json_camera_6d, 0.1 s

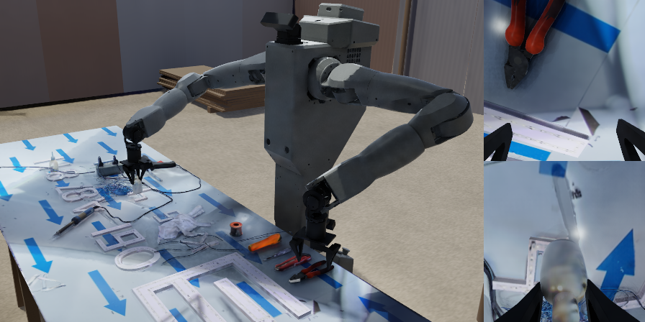R -444 83 2047, 0 94 33, -72 23 -66, 35. L 214 299 1449, 0 94 34, 85 18 -50, 90. Base. Head 0 54. Camera 877, 0 -94 -34
{"right": {"position": [-0.444, 0.083, 2.047], "rotation": [0.696, 0.238, -0.677, -0.718, 0.226, -0.659], "gripper": 0.035}, "left": {"position": [0.214, 0.299, 1.449], "rotation": [0.526, -0.296, 0.797, 0.850, 0.178, -0.495], "gripper": 0.090}, "base": [0.000, 0.000, 0.000], "head": [0.000, 0.941]}

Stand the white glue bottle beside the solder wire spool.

{"right": {"position": [-0.418, 0.087, 2.034], "rotation": [0.724, 0.225, -0.652, -0.690, 0.235, -0.685], "gripper": 0.000}, "left": {"position": [0.214, 0.299, 1.449], "rotation": [0.526, -0.296, 0.798, 0.851, 0.177, -0.495], "gripper": 0.090}, "base": [0.000, 0.000, 0.000], "head": [0.000, 0.940]}
